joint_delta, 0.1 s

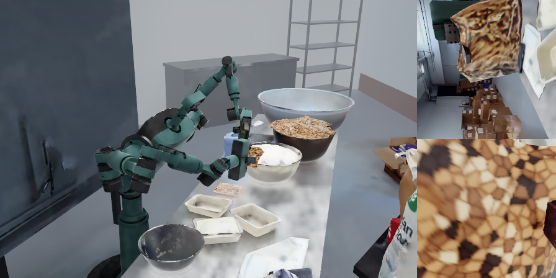R joints 51 59 146 98 38 26 -38, 667 -28 261, 8 97 -22, -5 -22 -97, 57. L joints 91 -65 -103 -122 -90 -52 68, 607 104 285, 30 -94 -14, -15 10 -98, 86. Base. Camera 1084 -1464 876, -36 87 -34, 92 38 0

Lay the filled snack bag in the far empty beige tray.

R576516436484470492584460 L420541554528652548302500
